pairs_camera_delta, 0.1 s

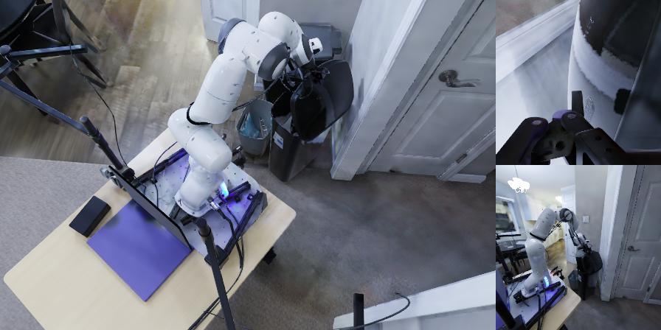R 306 -381 1615, 47 44 77, -72 -31 62, 57. Camera 1360, 0 -45 -90

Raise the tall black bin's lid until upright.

position x=+14 y=+30 z=-44 rotation rx=+5.3 ry=-3.6 rz=+5.8 grip=-1
